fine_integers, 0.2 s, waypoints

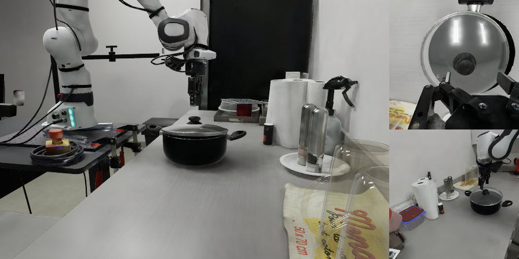R 497 -28 196, 3 -13 -99, 3 99 -13, 88. Camera 710 -1115 388, -19 95 -24, 98 20 0
49696,-2809,19643,397,31074,-2061,8753

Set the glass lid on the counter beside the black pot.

49383,-3867,18973,76,31072,-2037,8738
